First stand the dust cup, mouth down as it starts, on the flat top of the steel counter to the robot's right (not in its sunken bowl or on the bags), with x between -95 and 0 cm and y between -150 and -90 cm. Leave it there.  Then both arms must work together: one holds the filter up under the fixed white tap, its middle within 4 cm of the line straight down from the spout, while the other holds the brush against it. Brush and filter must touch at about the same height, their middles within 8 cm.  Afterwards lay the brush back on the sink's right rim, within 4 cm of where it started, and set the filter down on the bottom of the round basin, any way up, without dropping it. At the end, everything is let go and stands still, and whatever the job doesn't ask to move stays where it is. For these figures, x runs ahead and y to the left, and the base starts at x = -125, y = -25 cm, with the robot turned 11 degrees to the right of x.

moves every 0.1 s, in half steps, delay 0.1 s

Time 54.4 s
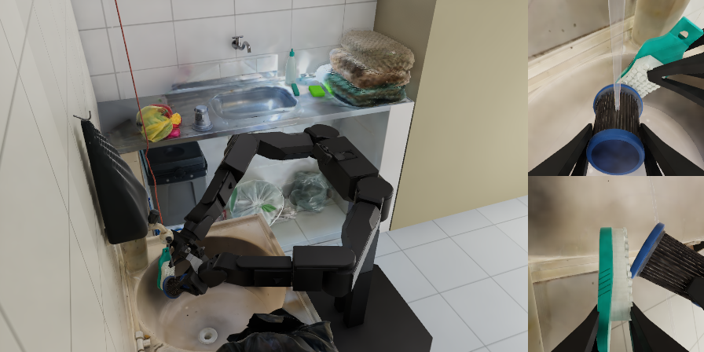C535 R427761505447541426576485437023e486712604 L440764490424560524530499595047e553726474

R506494494494500494490 L499496504
R505492497
R506492496
R505492497
R505492497
R505494497
R506494496
R506496496
R505496497
R503498497
R505498497
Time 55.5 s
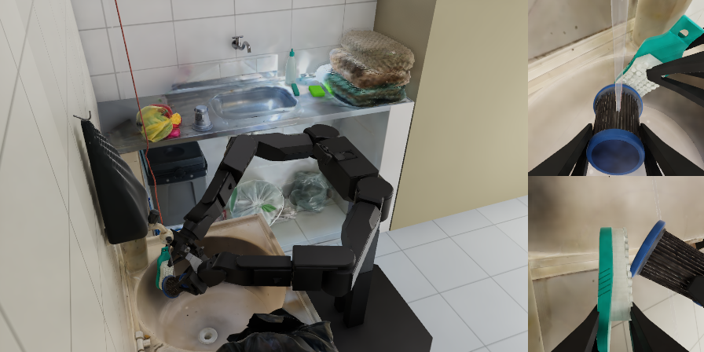C535 R426760504446541426575485436023e485714605 L439763490423559524530499596047e553726474

R503498497
R503498497
R503500497
R503498497
R503498497
R503498497
R503498497
R503498497
R506498494
R511496491
R511496491
R512498489
R512500489
R511498491e498504499
R511498491e498504499
R511498491
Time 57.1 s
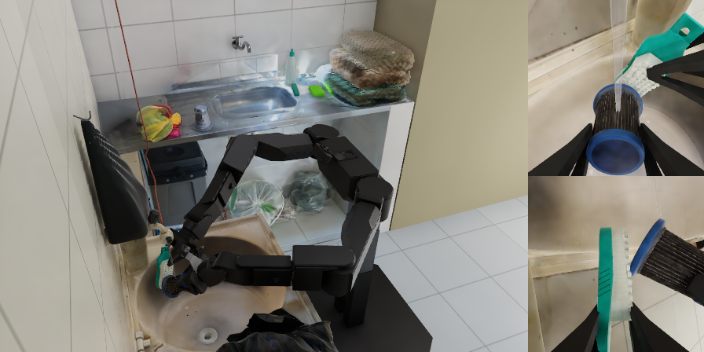C535 R426759504445541427575485436023e485714605 L439763490423559524529499596047e553726474

R513504492
R513504492
R511504491
R511504493
R511502493
R511502493
R511504493
R511502493
R511502493
R511502493
R511502493
R501502511499500496490
R490500530500504494490
R490496541497510484490 L511504499497500495490
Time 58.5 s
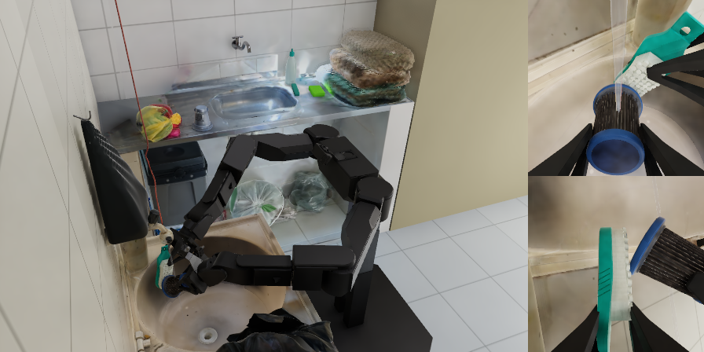C535 R427759505446541427575483435023e484714606 L439763490423559524530500596047e553726474

R489488545494516479490 L522506499497498490490
R492476544489522477490 L529504495497496490490
R495466540485524476490e480492546 L534500486497496490490
R500460536485524476490e481494544 L539504479496494488490
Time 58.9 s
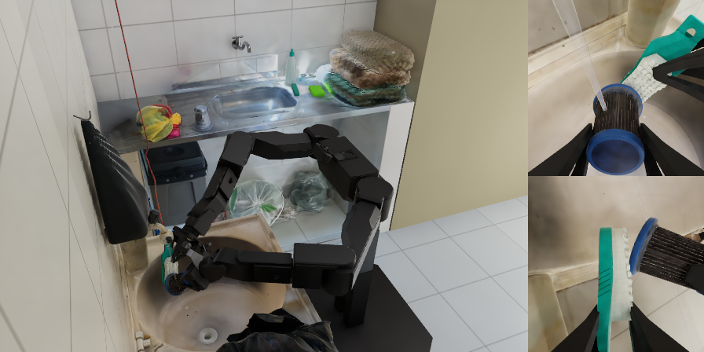C535 R429761509446546429565469431023e482714611 L441764493426563524531500595047e553725474

R500460536484524471490 L537506479496494486490
R497472539486526472490 L534510488498496487490
R495472539486528474490 L530514491498496487490
R494474538486528474490 L531520496496496486490
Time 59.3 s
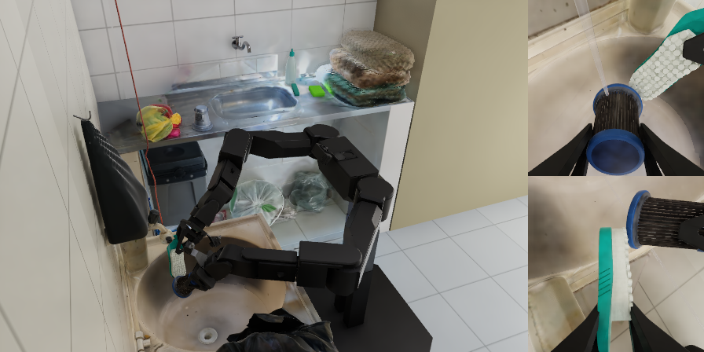C535 R433756513445550433546451426023e479713617 L446764492430569520528500596047e557724472

R494478538485528476490 L532520498496496486490
R482494547491534476490 L532516494498494487490
R473504554493536472490 L530510485498492489490
R469498555492536474490 L529508482498492489490
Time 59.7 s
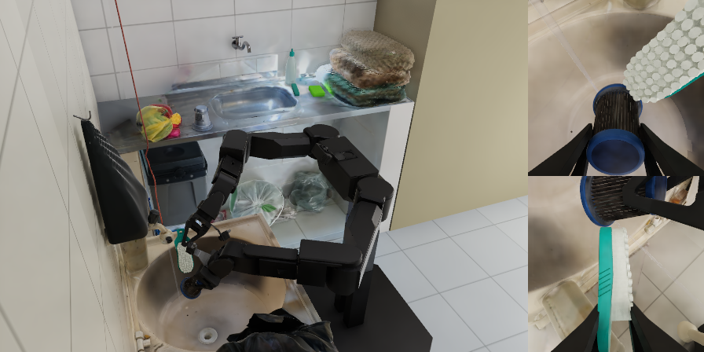C535 R439751516444554437520435427023e477716620 L451769496438577518528500596047e557723473

R469496555492536474490 L529508482498492489490
R469498555492538474490 L528512486498492489490
R469500555493538472490 L529512489498492489490
R472504552493536472490 L529512489498492489490e515506492
